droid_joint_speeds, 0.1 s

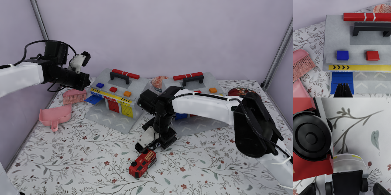R joints 52 145 126 -63 -1 -82, 318 15 22, 9 13 -99, 71 68 16, 74. L joints -8 99 79 -24 12 11, 472 296 195, 67 -31 -68, -42 -91 0, 0. Camera -173 39 657, 77 2 -64, 2 -100 -1

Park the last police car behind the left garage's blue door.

[0.00, 0.00, 0.00, 0.00, 0.00, 0.00, 0.27, 0.00, 0.00, 0.00, 0.00, 0.00, 0.00, 1.00]
